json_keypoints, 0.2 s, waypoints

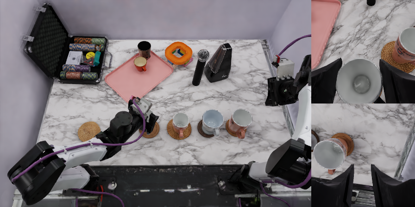R 267 -395 199, 48 10 -87, 18 -98 -1, 30. L 267 66 116, 77 -60 -23, -62 -79 0, 66. Camera -165 47 947, 49 -1 -87, -1 -100 0
{"right": {"points": [209.7, -407.4, 303.5, 262.4, -371.0, 199.1, 271.4, -419.8, 198.4]}, "left": {"points": [175.0, 137.9, 143.9, 240.2, 31.9, 115.9, 293.6, 99.9, 116.4]}}

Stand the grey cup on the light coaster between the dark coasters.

{"right": {"points": [209.7, -407.5, 303.5, 262.3, -371.0, 199.0, 271.3, -420.4, 198.3]}, "left": {"points": [170.1, 135.5, 136.0, 242.0, 39.7, 112.1, 272.6, 73.6, 111.8]}}
